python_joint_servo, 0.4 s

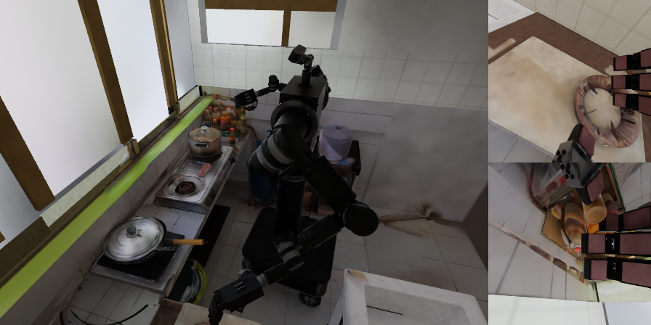R joints 146 -26 -129 -66 -51 -51 61, 613 -707 324, 18 29 -94, 98 -4 18, 13, tips -24 93 159, -24 126 154, -40 121 109, -37 140 84. L joints 142 79 58 95 123 -25 46, 19 838 172, 62 -6 -78, -2 -100 7, 82, tips -27 -96 159, -5 -184 190, -12 -204 163, -11 -222 133. Camera -197 1288 1226, 30 -77 -56, -93 -37 0
right.servo_j([2.543, -0.450, -2.256, -1.159, -0.892, -0.895, 1.073])
right.gripper.move(0.013)
right.move_thumb(-0.024, 0.093, 0.159)
right.move_index(-0.024, 0.126, 0.154)
right.move_middle(-0.040, 0.121, 0.109)
right.move_ring(-0.037, 0.140, 0.084)
left.servo_j([2.478, 1.375, 1.004, 1.655, 2.140, -0.445, 0.806])
left.gripper.move(0.082)
left.move_thumb(-0.027, -0.096, 0.159)
left.move_index(-0.005, -0.184, 0.190)
left.move_middle(-0.012, -0.204, 0.163)
left.move_ring(-0.011, -0.222, 0.133)

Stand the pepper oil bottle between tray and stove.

right.servo_j([2.648, -0.381, -2.249, -1.278, -0.975, -0.927, 1.263])
right.gripper.move(0.012)
right.move_thumb(-0.025, 0.093, 0.159)
right.move_ring(-0.037, 0.141, 0.085)
left.move_thumb(-0.027, -0.097, 0.159)
